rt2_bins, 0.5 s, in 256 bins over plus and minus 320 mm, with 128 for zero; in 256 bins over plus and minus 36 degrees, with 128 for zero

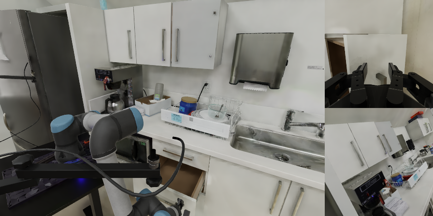R 352 -577 -228, 74 21 -64, -61 -17 -77, 40. Camera -196 -978 657, 66 66 -37, 71 -71 0

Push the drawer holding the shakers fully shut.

0 139 131 126 128 128 128 134
